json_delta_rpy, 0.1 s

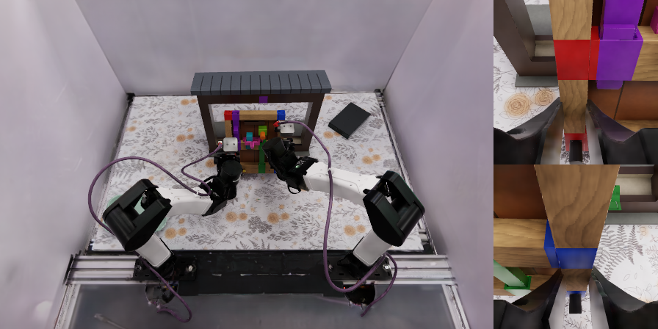R 355 -71 120, 84 1 -54, 1 -100 0, 20. L 354 100 117, 97 0 -22, 0 -100 -1, 20. Camera -179 23 949, 51 2 -86, 0 -100 -2

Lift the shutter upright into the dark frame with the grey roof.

{"right": {"position": {"x": 5.7, "y": -0.1, "z": -0.2}, "grip": 0.00}, "left": {"position": {"x": 4.8, "y": -0.7, "z": -0.6}, "grip": 0.00}}
